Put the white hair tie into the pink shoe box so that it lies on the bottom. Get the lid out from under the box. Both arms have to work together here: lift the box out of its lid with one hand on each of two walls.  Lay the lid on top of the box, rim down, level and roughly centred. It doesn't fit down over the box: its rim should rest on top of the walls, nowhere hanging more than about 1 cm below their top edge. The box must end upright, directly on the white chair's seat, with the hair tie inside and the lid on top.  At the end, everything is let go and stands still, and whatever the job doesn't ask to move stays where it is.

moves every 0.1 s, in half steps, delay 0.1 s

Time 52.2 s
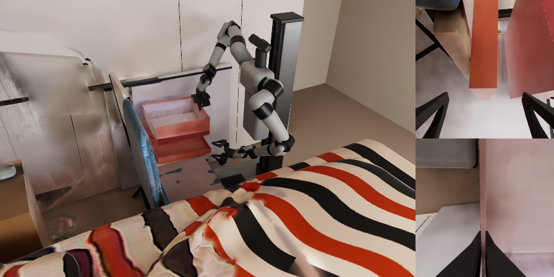C534 R492778735497600499407497464003e538670786 L508823700407500536500400500089e601765635

L455500515
L465500515
L477498510
L490500506
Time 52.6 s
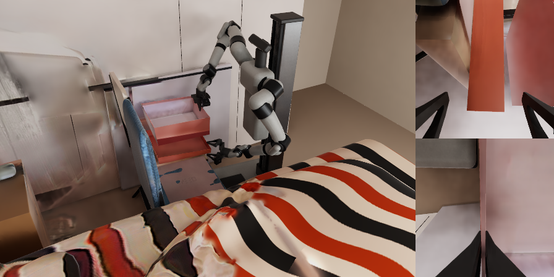C534 R492778735497600499407497464003e538670786 L501824702406500535500400500089e597767638

L497502503
hold
hold
hold
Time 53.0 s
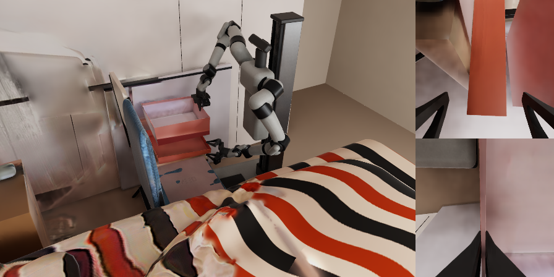C534 R492778735497600499407497464003e538670786 L500824703407500536500400500089e596768639

hold
L498500501500498500460
L499500498500498500460
L499500498500498500460
L502500499500500500460
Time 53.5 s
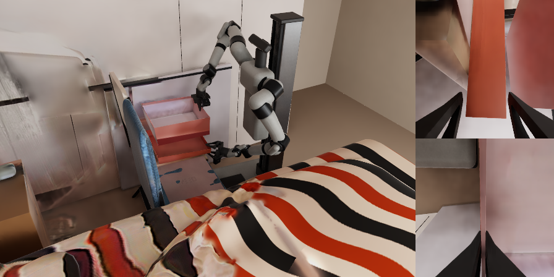C534 R492778735497600499407497464003e538670786 L500824703406500535500400500047e596768639

L502500499500500500462
L500498500500500500470
L500498500500500500472
L500498500500500500472
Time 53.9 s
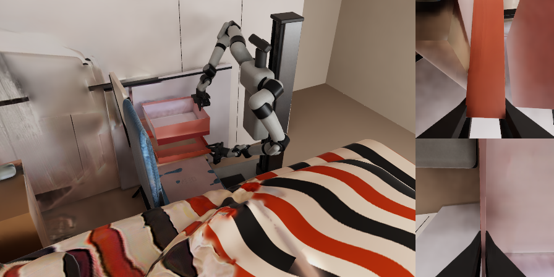C534 R492778735497600499407497464003e538670786 L500824703406500535500400500029e596768639

L501500502500500500472
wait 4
L503484500500500503490
L507468502500500506490
L519452486500498506490
L537450473
L564458439502498499490
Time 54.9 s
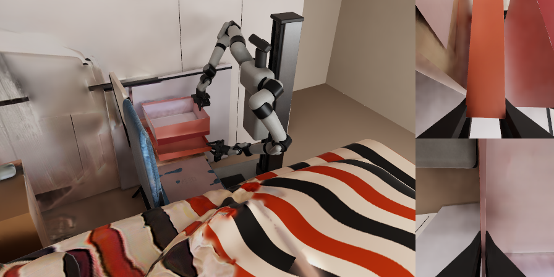C534 R492778735497600499407497464003e538670786 L501817701406498534503400501029e599765635

L581468413500498494490
L590472400498496489490
L588466400498496489490
L581460401495494488490
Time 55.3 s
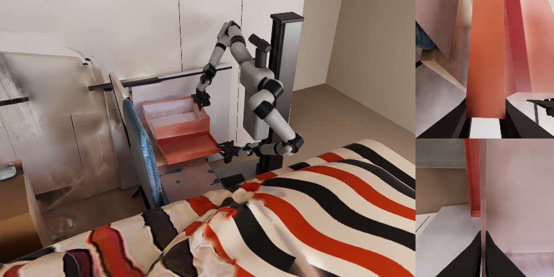C534 R492778735497600499407497464003e538670786 L516810684405502533498400502029e608754618

L576460399492494488490
L572456397484492488490
L570452394477492488490
L561440399468488491475
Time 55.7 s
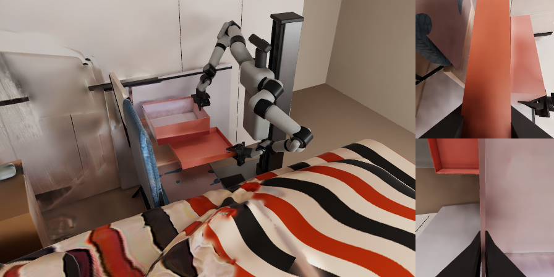C534 R492778735497600499407497464003e538670786 L530801664404513526490401510026e611733601

L556430403461486492475
L548422413455490491477
L537418412449490494477
L514426434457496503477
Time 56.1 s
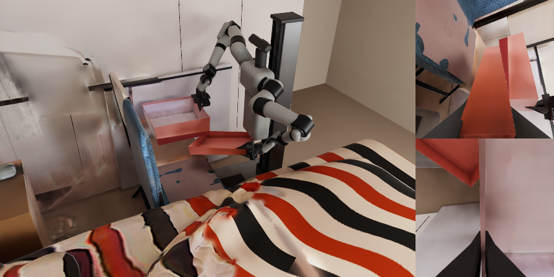C534 R492778735497600499407497464003e538670786 L541787645404523512482408536024e607712592

L494436457467502510490
L485454476478502511490
L487466485484500509490
L493484492493500504490e504486505
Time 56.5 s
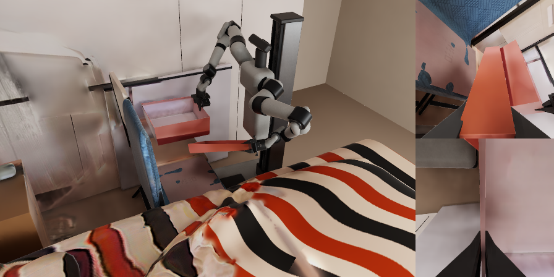C534 R492778735497600499407497464003e538670786 L541776637402521508487418555024e603702590

L497492497e505488506
L492494497
L492496499
hold
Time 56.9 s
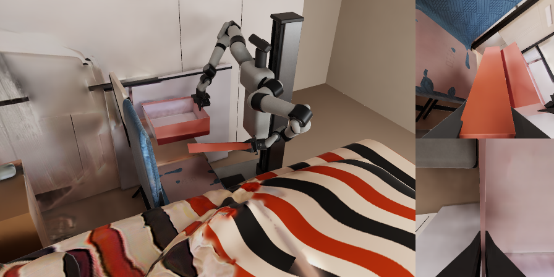C534 R492778735497600499407497464003e538670786 L541774635402520507488420558024e603700591

hold
hold
hold
hold
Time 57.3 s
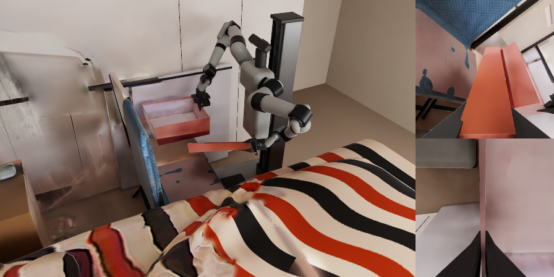C534 R492778735497600499407497464003e538670786 L541774636402520507488419558024e603701591

hold
R500492500 L491512505504498502490
R500484500 L484526509510496502490
R500472500 L473546515518492505490
R500468497 L467558520522490507490
R502470496 L459570533528490508490
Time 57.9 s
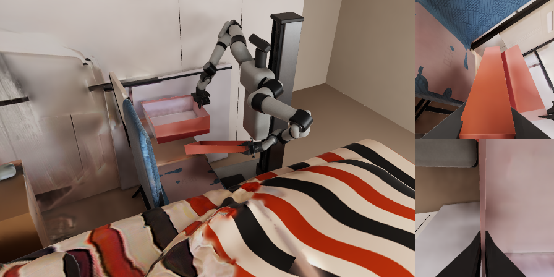C534 R491774735497600499407497464003e540669786 L536780637402517505488414550024e605709592

R502476496 L454574535531490508490
R502484496 L450572541528490508490
R502490496 L450568546527492506490e498598544
R502494496e514506501 L448566553525494505490e492592549
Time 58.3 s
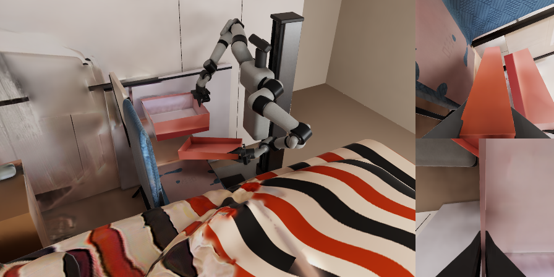C534 R491771735497600499407496464003e544667785 L527795644401512501489406532024e608729598

R503496495e513506499 L443560553522494507490
R492492497 L445556553519492507490
R483490493498498507498e502500499 L472534535514494504490e505552546
R496498495 L477540541514494501490
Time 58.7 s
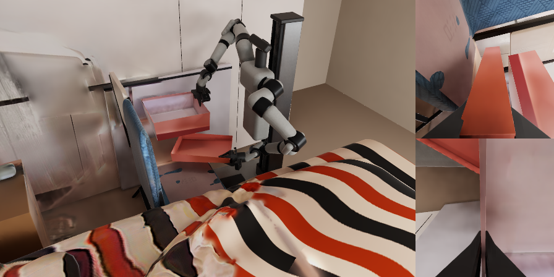C534 R491770735496600499407496464003e545667786 L517807654400508499492402517024e606746609

R509504498 L477552552514486504490
R507504499 L472558572517478504490
L486546566515480502490
L493538546510482499490
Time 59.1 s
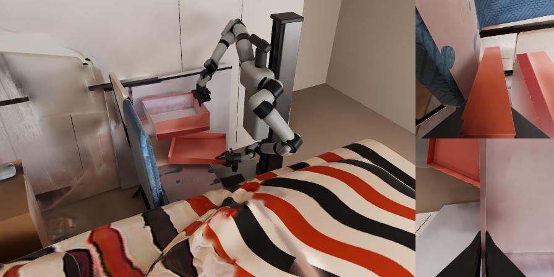C534 R492770735497600498407496464003e546667786 L513817665401507490492401507024e607758623

L490526519503486500490
L494522508500490500490
L497514503498492501490
L501512502499494498490
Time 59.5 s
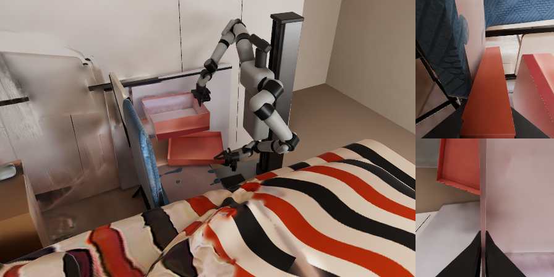C534 R492770735496600498407496464003e546667785 L511822670402506483493400503024e606763634

L502508499
L503508495
L503506495
L505506493
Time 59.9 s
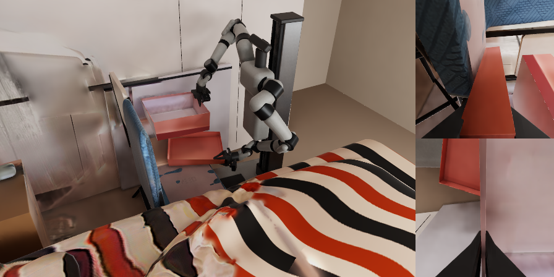C534 R492770735496600498407496464003e546667785 L511823671402506482493400503024e606764636

L505506493
L505506493
L503506495
L503504495
L503504495
L502504496
L500502497
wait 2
L502502499500500500540
L500502500500500500540
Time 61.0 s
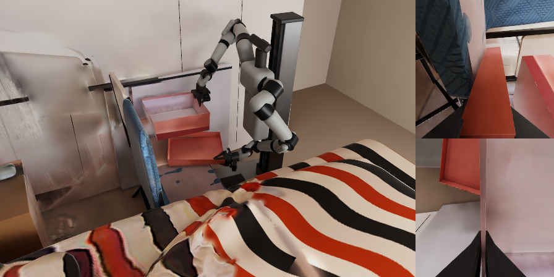C534 R492770735496600498407496464003e546667785 L511823670402506481493400504026e606764636

L498500501500500500540
L500498506501502502540
L500498506501502502527
L500498506501502502513
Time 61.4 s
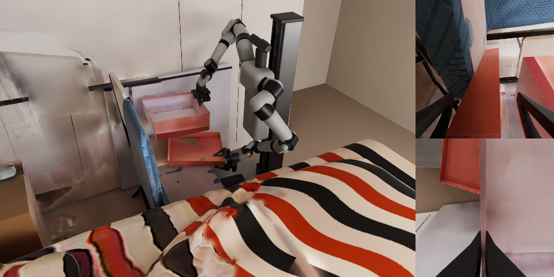C534 R492770735496600498407496464003e546667785 L511823669402506481493400505082e606764636

hold
hold
hold
hold
hold
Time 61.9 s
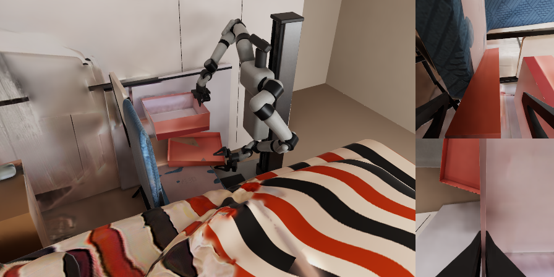C534 R492770735496600498407496464003e546667785 L511823669402506481493400504089e606764636

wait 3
L513498502500506500500
L525498505500512500500
L535498509503528500500
L535494509504538505500
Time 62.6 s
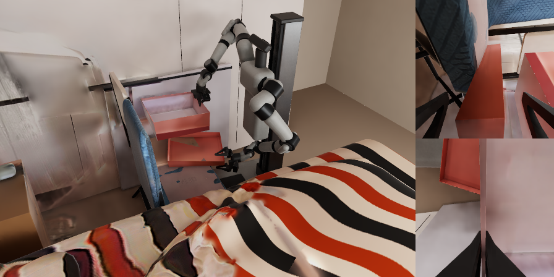C534 R492770735496600498407496464003e546667785 L515824671401508488492400503089e607763633

L524492500502544506500
L513492497500544506500
L507488499501546507500
L508490501502546506500
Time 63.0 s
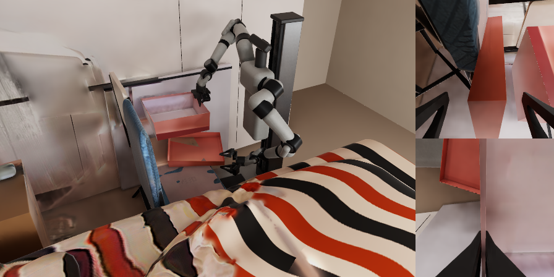C534 R492770735496600498407496464003e546667785 L520824673402506518494400502089e605756619

L511494501502546506500
L513498499500546506500
L506496500500536506500
L497494503501526504500
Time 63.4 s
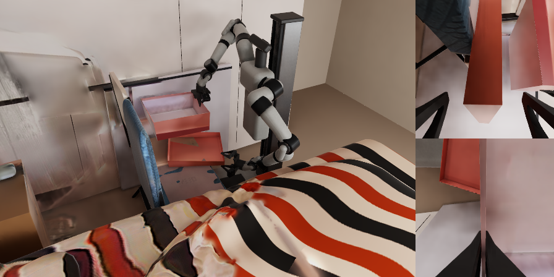C534 R492770735496600498407496464003e546667785 L522823674412502547498400501089e600750610

L495496507501518504500
L494496508500514503500
L494496505501508502500
L495496504
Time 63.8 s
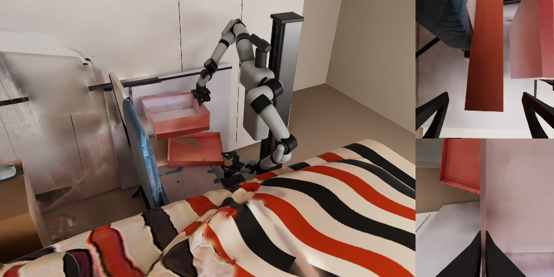C534 R492770735496600498407496464003e546667785 L522823675418501558499400501089e596749607

L497498503
hold
L498496504
L497496503
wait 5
L500498503500500500460
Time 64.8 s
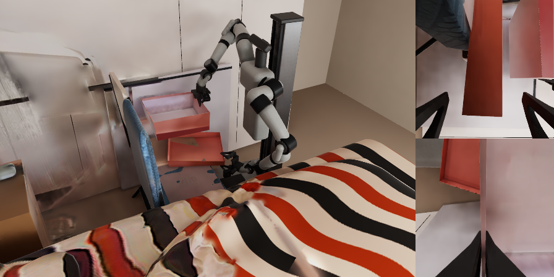C534 R492770735496600498407496464003e546667785 L521823675419501558499400500089e596749607

L500500506500500500460
L501500504500500500460
L500500503500500500460
L501502502499500498462
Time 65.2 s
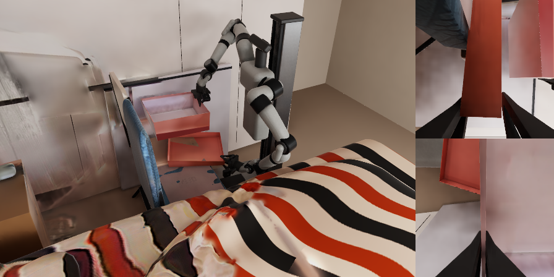C534 R492770735496600498407496464003e546667785 L521823676419500559499400500034e596749608

L501502502499500498472
L503502500500500500472
L502500499500500500472
hold
L500488500
L500476500
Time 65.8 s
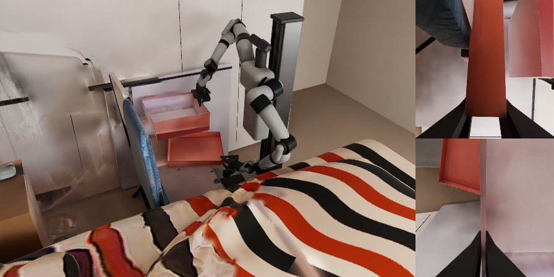C534 R492770735496600498407496464003e546667785 L521823676419500559499400500029e596748607

L504456489497494500490
L508450472494488500490
L526442451488476495490
L540440433484464490490
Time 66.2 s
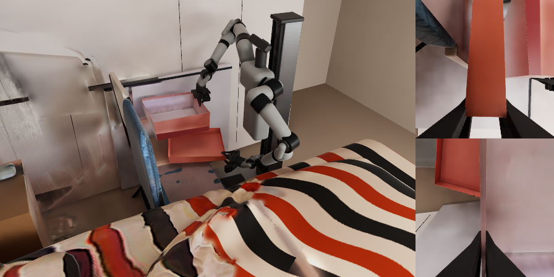C534 R492770735496600498407496464003e546667785 L523814674416502555500400502029e599742603

L550440427484462488490
L556444430485462486490
L552440428481466490490
L552440428476472491490
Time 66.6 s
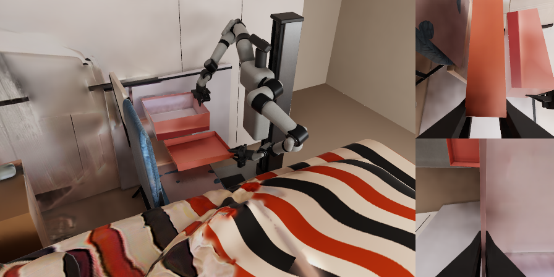C534 R492770735496600498407496464003e546667785 L532801661406513531491401513029e605728597

L552442428468478491490
L549438428464484492490
L532432427459490496490
L516430425453496498490
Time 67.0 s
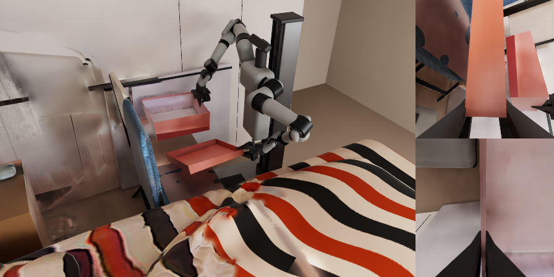C534 R492770735496600498407496464003e546667785 L542789647404523513482407532029e606714593

L491434441461500507490
L477440459469502513490
L479456476481502511490
L483468483487502509490
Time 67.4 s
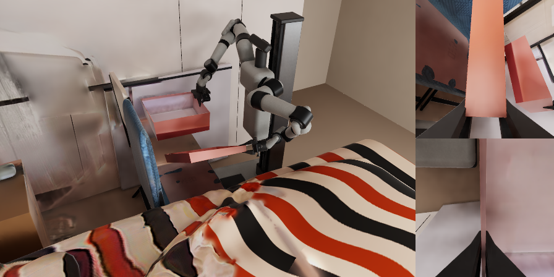C534 R492770735496600498407496464003e546667785 L542777638403522508485417553029e604702591

L491484489493500504490
L493490492
L496494495
L496494495
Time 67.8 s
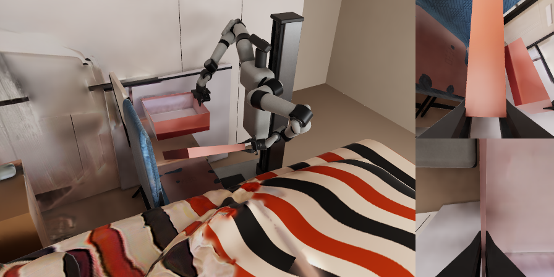C534 R492770735496600498407496464003e546667785 L541775637402520508487418557029e603700591

L496496495
L496496495
L496496495
L497498497
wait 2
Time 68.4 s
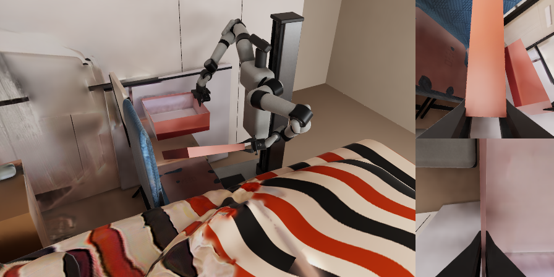C534 R492770735496600498407496464003e544668785 L541774636402520507488419557029e603700591

hold
R496522495
R492544491503500500498
R488582484
R490606477506498498497
R490618474506498498498
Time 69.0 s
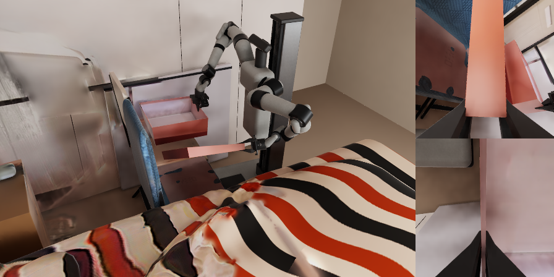C534 R489781733495600500407495464003e534673784 L541774636402520507488419557029e603700591

R491616471503496497498
R492596478
R498580486
R502554493
